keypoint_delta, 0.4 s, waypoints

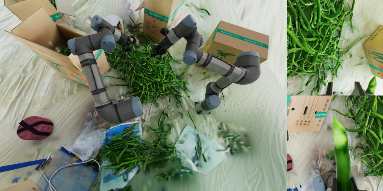R 86 682 592, -61 79 -10, 78 62 13, 18. L -46 664 640, 62 76 19, 63 -63 46, 32. Camera 1208, 2 93 37, 100 -3 0

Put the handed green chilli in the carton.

R500500500504503501497497499 L576520415539449467551462506
